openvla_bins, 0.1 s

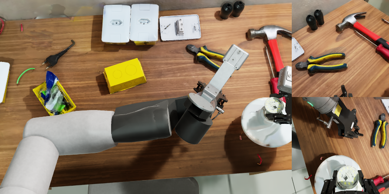R 303 21 805, -48 10 87, 29 -92 26, 42. L 185 -19 928, 34 -23 91, 81 56 -16, 22. Camera 952, 0 -28 -96

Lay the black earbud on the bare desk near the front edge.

128 128 128 128 128 128 0 122 136 120 128 129 133 74
